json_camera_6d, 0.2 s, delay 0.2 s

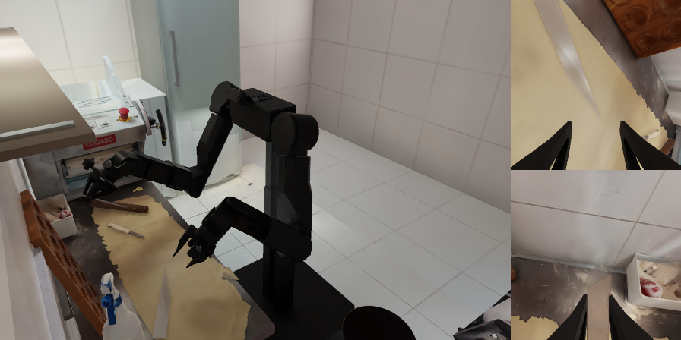R -563 91 1225, -67 71 -21, -66 -45 60, 21. L -218 267 1102, -67 72 20, -74 -67 -8, 49. Camera 867, 0 -88 -48
{"right": {"position": [-0.563, 0.091, 1.225], "rotation": [-0.332, -0.539, -0.774, -0.662, -0.452, 0.598], "gripper": 0.021}, "left": {"position": [-0.218, 0.267, 1.102], "rotation": [-0.077, 0.205, -0.976, -0.740, -0.668, -0.082], "gripper": 0.049}}

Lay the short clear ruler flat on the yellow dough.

{"right": {"position": [-0.532, 0.140, 1.223], "rotation": [-0.395, -0.415, -0.820, -0.698, -0.445, 0.561], "gripper": 0.019}, "left": {"position": [-0.218, 0.267, 1.102], "rotation": [-0.076, 0.207, -0.975, -0.739, -0.668, -0.084], "gripper": 0.050}}
